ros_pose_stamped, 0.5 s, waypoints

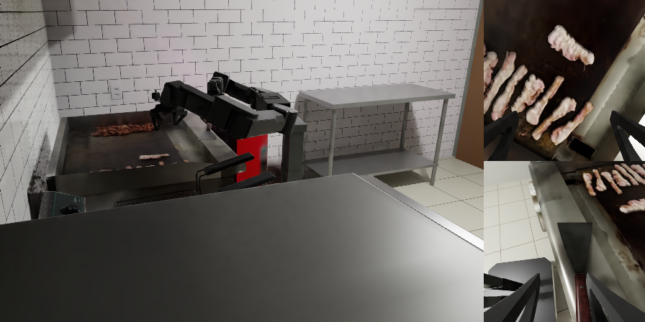R 384 -60 509, 11 79 -60, 99 -13 0, 49. L 612 268 537, 24 -28 -93, -75 -66 0, 99. Base. Camera 565 1974 995, -14 -93 -34, -99 15 0
right_pose: {position: {x: 0.3839, y: -0.0602, z: 0.5094}, orientation: {x: -0.673, y: -0.590, z: -0.337, w: 0.293}}
right_gripper: {position: 0.0489}
left_pose: {position: {x: 0.6117, y: 0.2684, z: 0.5367}, orientation: {x: 0.895, y: -0.404, z: 0.171, w: 0.079}}
left_gripper: {position: 0.0993}
base: {forward: 0.0000, left: 0.0000, turn_left: 0.000}

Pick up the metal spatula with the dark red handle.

right_pose: {position: {x: 0.3838, y: -0.0599, z: 0.5093}, orientation: {x: -0.668, y: -0.591, z: -0.342, w: 0.295}}
right_gripper: {position: 0.0503}
left_pose: {position: {x: 0.6114, y: 0.2683, z: 0.5372}, orientation: {x: 0.894, y: -0.404, z: 0.175, w: 0.079}}
base: {forward: 0.0250, left: -0.0029, turn_left: -0.007}
